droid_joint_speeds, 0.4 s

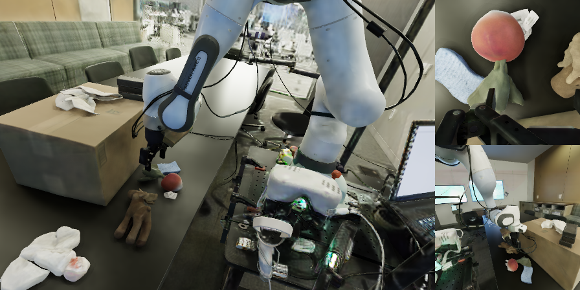R joints 9 31 -2 -130 -1 164 14, 525 73 137, 2 0 -100, 10 100 0, 87. Camera 199 652 664, 15 -83 -53, -95 -28 16

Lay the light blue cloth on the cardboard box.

[-0.54, 0.26, 0.16, 0.21, -0.26, 0.04, -1.06, 0.00]
